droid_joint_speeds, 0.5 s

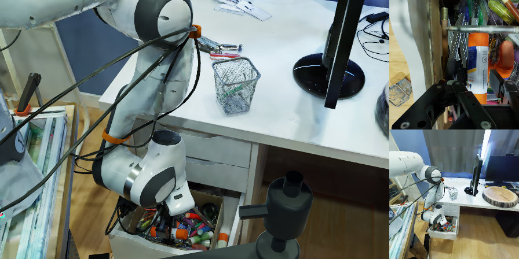R joints 35 90 -7 -111 -15 199 74, 294 151 -304, -2 -5 -100, 40 91 -5, 41. Camera 280 -536 708, 9 73 -68, 99 -12 0

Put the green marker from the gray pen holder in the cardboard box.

[0.02, -0.16, -0.01, -0.19, -0.01, 0.03, 0.00, 0.53]
